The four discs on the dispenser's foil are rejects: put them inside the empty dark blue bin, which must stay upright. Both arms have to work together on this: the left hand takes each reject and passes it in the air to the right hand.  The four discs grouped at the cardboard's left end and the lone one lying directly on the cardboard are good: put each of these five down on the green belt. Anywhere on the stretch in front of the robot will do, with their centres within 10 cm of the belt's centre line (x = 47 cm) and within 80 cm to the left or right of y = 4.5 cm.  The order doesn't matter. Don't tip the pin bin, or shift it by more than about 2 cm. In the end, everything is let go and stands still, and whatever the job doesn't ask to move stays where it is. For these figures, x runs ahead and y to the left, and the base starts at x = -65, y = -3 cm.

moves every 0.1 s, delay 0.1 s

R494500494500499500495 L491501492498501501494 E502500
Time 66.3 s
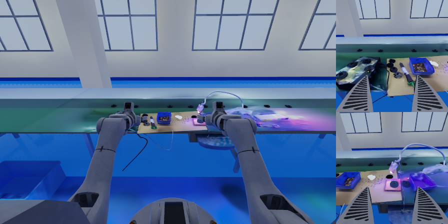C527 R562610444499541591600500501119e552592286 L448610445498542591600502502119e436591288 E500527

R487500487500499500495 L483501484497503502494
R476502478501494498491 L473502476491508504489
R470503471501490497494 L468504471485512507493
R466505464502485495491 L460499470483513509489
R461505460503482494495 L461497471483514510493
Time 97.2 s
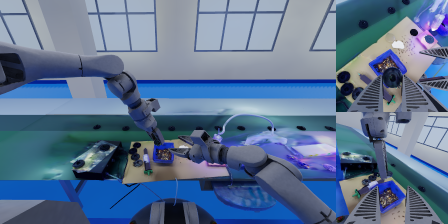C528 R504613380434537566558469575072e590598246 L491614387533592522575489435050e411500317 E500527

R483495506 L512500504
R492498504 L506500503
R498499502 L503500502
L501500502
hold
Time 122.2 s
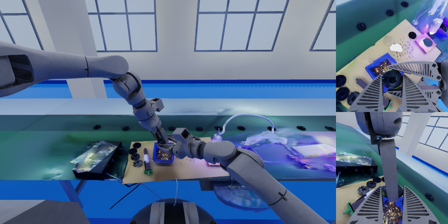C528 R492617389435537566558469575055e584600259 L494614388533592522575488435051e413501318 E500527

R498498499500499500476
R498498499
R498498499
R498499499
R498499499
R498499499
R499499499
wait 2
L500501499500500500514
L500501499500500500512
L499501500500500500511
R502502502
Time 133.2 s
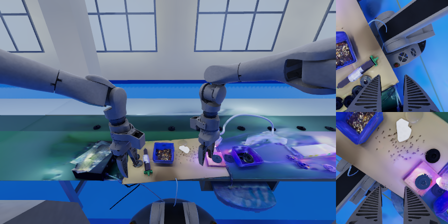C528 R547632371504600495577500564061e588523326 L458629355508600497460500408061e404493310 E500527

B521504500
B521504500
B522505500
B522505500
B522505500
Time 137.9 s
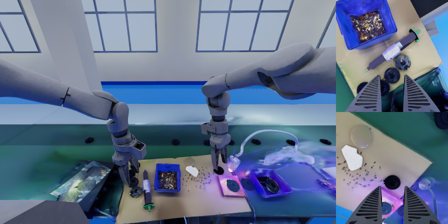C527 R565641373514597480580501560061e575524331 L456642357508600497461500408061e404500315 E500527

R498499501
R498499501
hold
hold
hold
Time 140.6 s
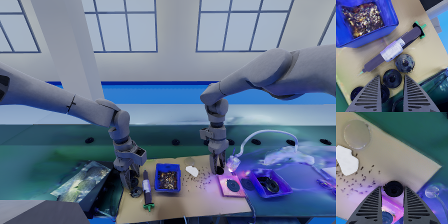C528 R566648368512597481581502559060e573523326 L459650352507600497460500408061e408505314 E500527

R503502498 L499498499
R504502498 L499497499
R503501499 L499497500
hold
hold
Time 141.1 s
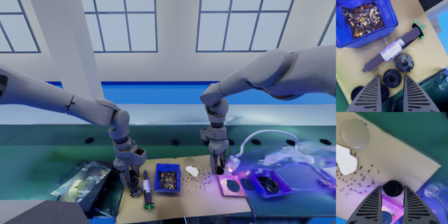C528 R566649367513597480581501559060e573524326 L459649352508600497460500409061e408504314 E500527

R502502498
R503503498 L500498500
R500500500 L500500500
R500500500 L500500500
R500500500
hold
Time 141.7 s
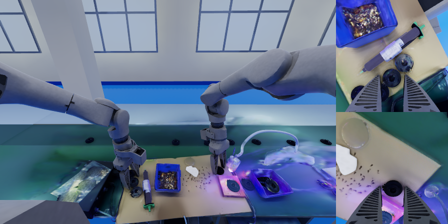C528 R567649367513597480581501559060e573524326 L459649352507600497460500409061e408504314 E500527

hold
L500502500
L501503500
R500500500500500500470 L501502500500500500468
R500500500500500500470 L501501500500500500468
R499500499500500501484 L501500501500500500483
R499500499500500501484 L501500501500500500484
R499500500500500500484 L501500501500500500484
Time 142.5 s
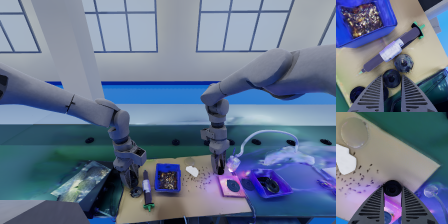C528 R567649367513597480581501559047e573523326 L459650352507600497460500409047e408504314 E500527

L500500500
hold
hold
hold
R497491503 L500488500
R495483505 L500476500
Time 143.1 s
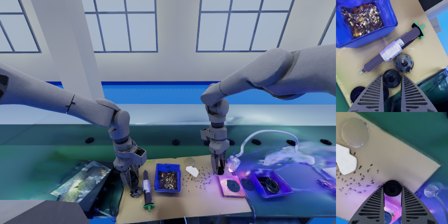C528 R567648367513597480581501559047e572523326 L459649352507600497460500409047e408503313 E500527

R489472514 L499465513501499499490
R485467521 L499460526502497499490
R478467533503500500490 L499469546505489497490
R472470540505499500490 L498480559507482496490
R468479545512498501490 L495493565508478495490
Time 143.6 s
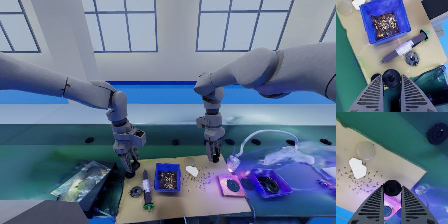C527 R556633385513598483580499559047e562522332 L456633373511599504474507404047e405499316 E500527

R465486548517497502490 L495500565508477495490e504520510
R477487556520497501490 L494505563508477496490e506524512
R483489562520497501490 L493509559507476496490
R486497561520497502490 L494509559507476495490
R487501561520497502490 L495507561508477495490
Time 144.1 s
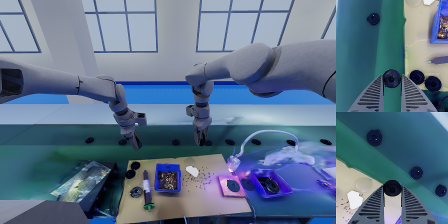C527 R543630412511598516577482561047e558523332 L455631408515596526517523404047e410507321 E500527

R490506558519498502490e509513500 L495508561508478496490
R489510555518498502490 L496509561507477496490
R495522541514498501490 L498517557506479495490
R495528531512498501490 L499525552506481496490e543537517
R496529518507499501490 L502533533504489498490e537536512
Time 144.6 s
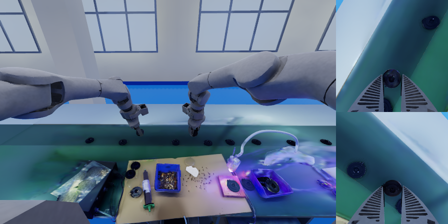C527 R540636436508590543576466556047e561530332 L453634440510589544553533422047e424518329 E500527

R497528507 L502541513500495499490
R498521502 L503531504
R498515500 L504519502
R499507501500499500514 L504509500500501500514
R499503501500499500512 L502503500501501500512
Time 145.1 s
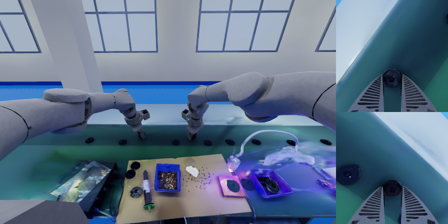C527 R539645438507589545576466555047e559539331 L453646444508589545558533425048e436529332 E500527

R500500501500499500510 L501501501501501500510
L499501500
hold
R501499502
R500499502
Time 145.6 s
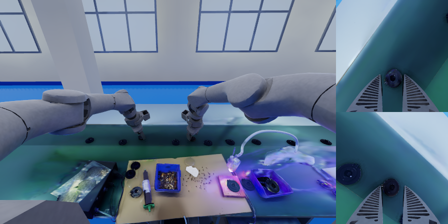C527 R539645438507589545576466556057e558539331 L453646444508589546557533425056e435529332 E500527

hold
hold
hold
hold
R500497499 L500488498
R500494499 L500477497
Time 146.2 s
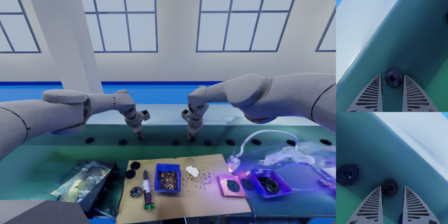C527 R539645438507589545575466557057e559538331 L454646443509589545556533424056e432527331 E500527

R501487501 L499468484498500501500
R500484500 L500466470
R499481499 L501474451495500501500
R500479498 L499484438492501501500
R499477495 L501492432491501501500
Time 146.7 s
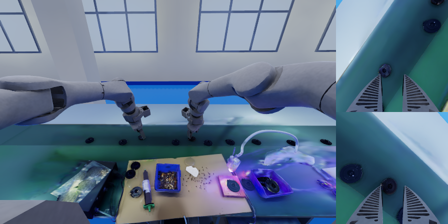C527 R539639437507589545575466557057e563531332 L456634424509592538555527421056e417519326 E500527

R500476492 L502496431491501501500
R500476489 L502499429490501501500
R500477488 L502499430491502502500
R499479487 L503500430491502502500
R499481487 L503502428490502502500
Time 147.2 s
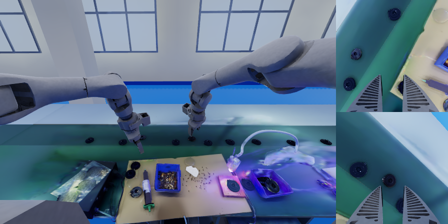C527 R540630430507589544575466557057e571519332 L460632389509597523552515416056e404516318 E500527

R498484488e517489497 L502503428490502502500
R498486489e516492497 L503503429491502501500
R503491488 L503501438493501501500
R501491489 L502503443494501502500e494491494
R498490491 L501513456496501501500
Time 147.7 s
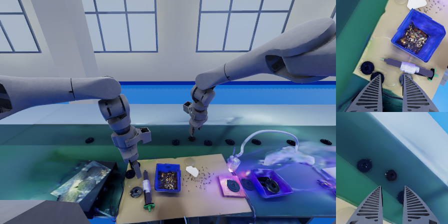C527 R540626423507589544575466557057e577514330 L462635353507600506550502413056e398514314 E500527

R497491494 L503517472498501500500
R497492496 L502520484e502500502
R497493497 L501519493e505497505
R497494499 L502506506
R497496501 L501500505
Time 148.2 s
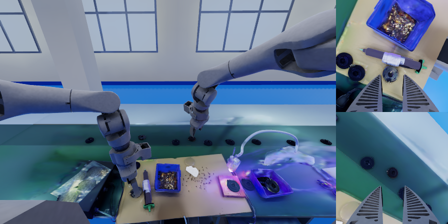C527 R540624420507589544575466557057e580511329 L463643345507600504549500413056e398514314 E500527

R497496502 L500499503
R497497502 L500500502
R497497502
R497497502
R499498502
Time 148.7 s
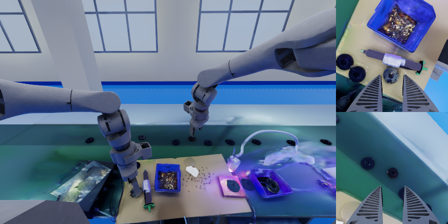C527 R540623420507589545575466556057e580511329 L463643345507600504549500413056e398514314 E500527

R499498501
hold
hold
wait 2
L500506501
L500513502
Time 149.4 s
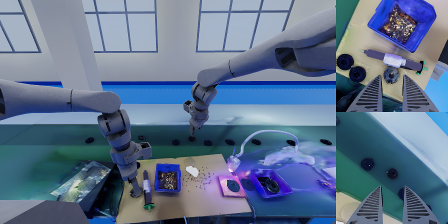C527 R539623421507589545576466556057e580511329 L463644346507600505549501413056e399514314 E500527

L501515499
L501514498e506496505
L501511498e507492505
L503503505
L502501503501500500473
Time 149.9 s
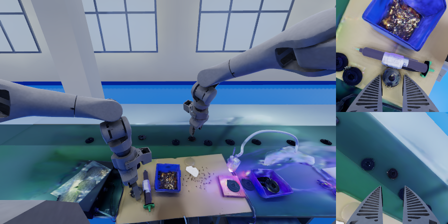C527 R539623421507589545576466556057e580511329 L463650346507600504549500413056e401514316 E500527

L501501499500500500473
L501500498500500500484
L501500498500500500484
L501500497499500499484
L501500497
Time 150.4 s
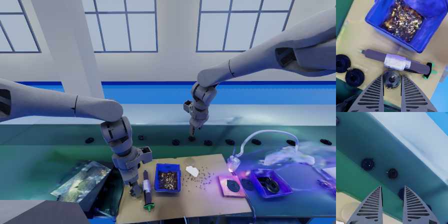C527 R539623421507589545576466556057e580511329 L463650346507600504549501413047e401514316 E500527

hold
hold
hold
L500489500
L500478500
L500467510
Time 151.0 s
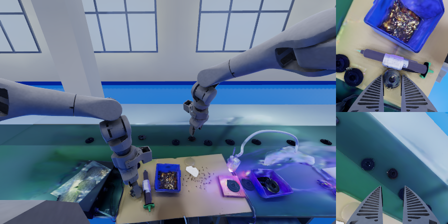C527 R539623421507589545576466556057e580511329 L463646346508600504549500413047e401512316 E500527

L500462520501500501490e507469500
L503468540505499500490e513471504
L506474559508499499490
L507486569510499498490
L508494569510498498490
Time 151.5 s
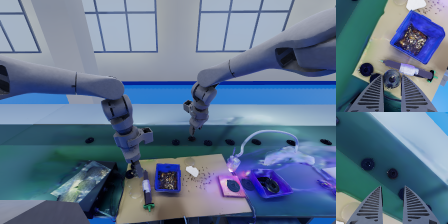C527 R539623421507589545576466556057e580511329 L465633371509598515551509414047e406504318 E500527

L508499567510498498490
L509501566509498498490
L509501566509498498490
L509501567510498498490
L509501567510499498490
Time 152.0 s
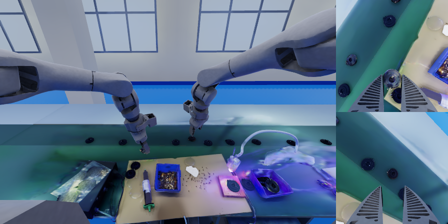C527 R539623421507589545576466556057e580511329 L468632402510594531554521419047e416506324 E500527

L510501566509499498490
L510503566509498498490
L509506566509498498490
L509514557508499498490e534530513
L509522548506500499490e537534511
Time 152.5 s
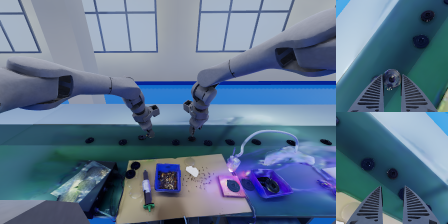C527 R539623421507589545576466556057e580511329 L471633436512587547557533425047e430514330 E500527

L506533525
L506535511500500500490
L504525503
L502518500
L501509499500500500514
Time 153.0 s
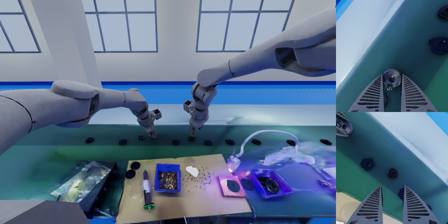C527 R539623421507589545576466556057e580511329 L473645444513586549558534426047e442525333 E500527

L501504499500500500512
L501501499500500500510
hold
hold
hold
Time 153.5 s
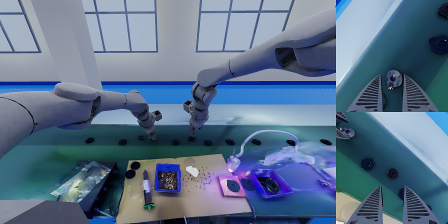C527 R539623421507589545576466556057e580511329 L473646444512586550558534426056e441525333 E500527

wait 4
L499489498
L499478497
L494469488498500500500
L490467477496500501500
L483474461491499502500
L479481449488498502500
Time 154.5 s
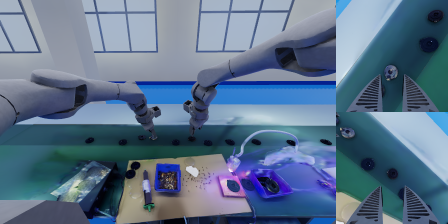C527 R539623421507589545576466556057e580511329 L471635433512590542558528423056e431516331 E500527

L477490441486498502500e467483489
L476495439486499502500e469488488
L474500437486499502500
L475500436486498502500
L478503442487498502500
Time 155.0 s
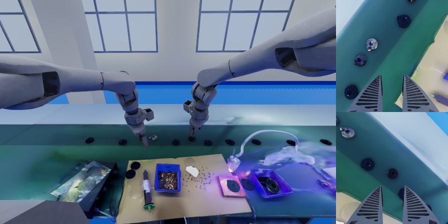C527 R539623421507589545576466556057e580511329 L460633401509598519559510420056e418509326 E500527

L480507447488499502500
L485514461491499502500
L489519472495499501500e497499498
L494521486e501500501
L500514501
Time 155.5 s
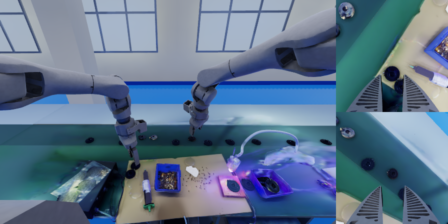C527 R539623421507589545576466556057e580511329 L453641381506600505560500420056e414508324 E500527

L502507505
L500504501
hold
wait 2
L500507501
L500513501
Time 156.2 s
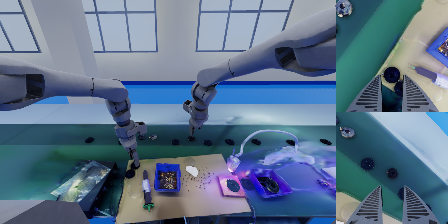C527 R539623421507589545576466556057e580511329 L454644382507600505560500420056e414510324 E500527

L500516500
L499514501
L499511501e507500504
L499508501e507498503
L503500505501501500473
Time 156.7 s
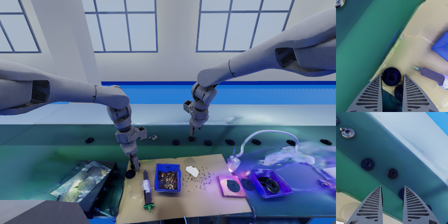C527 R539623421507589545576466556057e580511329 L453650382506600505560500420056e416512325 E500527

L502500503501501500473
L501500501500500500484
L500500501500500500484
L500500501500500500484
hold
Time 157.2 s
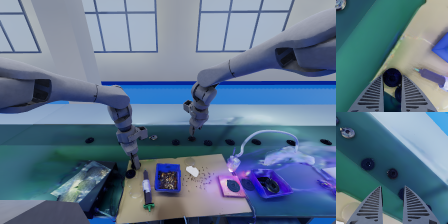C527 R539623421507589545576466556057e580511329 L454650382506600505560500420047e417510326 E500527

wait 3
L499487500
L499474501
L496464512501500500490
L493460523502500500490
L483469546508500501490
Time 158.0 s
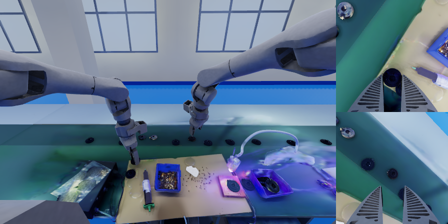C527 R539623421507589545576466556057e580511329 L453638386507600506560501420047e417506325 E500527

L479478561512499501490
L477490568514499501490
L477496570514500501490
L477502568514500501490
L477504568514500501490
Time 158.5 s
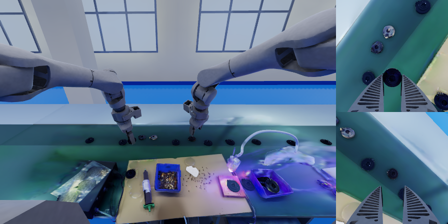C527 R539623421507589545576466556057e580511329 L441632420504595530560521423047e421508327 E500527

L479512563513500501490
L483518558511500501490
L491529537507500500490
L497536520504500500490e527542507
L500531506
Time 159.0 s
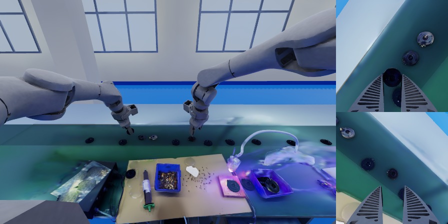C527 R539623421507589545576466556057e580511329 L433640445503589546559536428047e432521331 E500527

L501525499
L502512499499500500514
L502505500499500500512
L502501500500500500510
Le495500499
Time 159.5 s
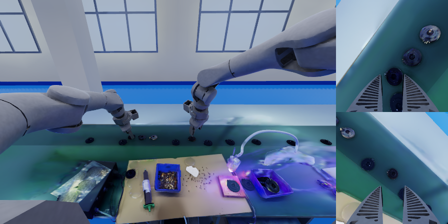C527 R539623421507589545576466556057e580511329 L433647445503589545559535427056e438528332 E500527

hold
L497501499
L498501499
hold
hold
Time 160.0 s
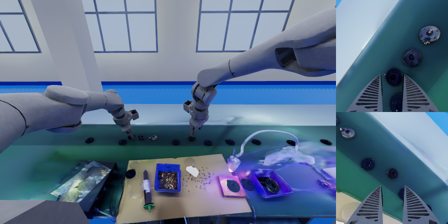C527 R539623421507589545576466556057e580511329 L433646445503589546559535428056e437528332 E500527

hold
hold
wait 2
L500489499
L500478498
L502468487498502499500
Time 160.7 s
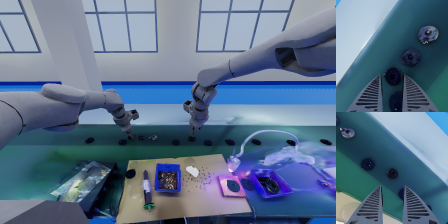C527 R539623421507589545576466556057e580511329 L433643444503589545559535427056e432524331 E500527

L504466475497503500500
L507473457494506500500
L511481444491508501500
L513489438489509501500
L515492437489510500500e470483482
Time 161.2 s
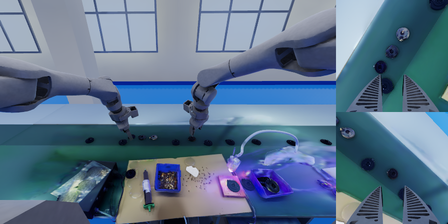C527 R539623421507589545576466556057e580511329 L438634421506594533549526417056e416509325 E500527

L515495437490510500500e472488482
L513499434489509501500
L514499434489510501500
L515497437490510501500
L514501442491509501500
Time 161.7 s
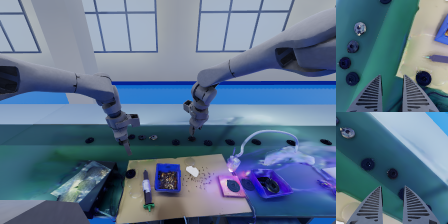C527 R539623421507589545576466556057e580511329 L446634388508599513533509406056e406504318 E500527

L513505446491509501500e491501493
L510513459494506501500e492509497
L507522468496503500500
L503523482
L501519492
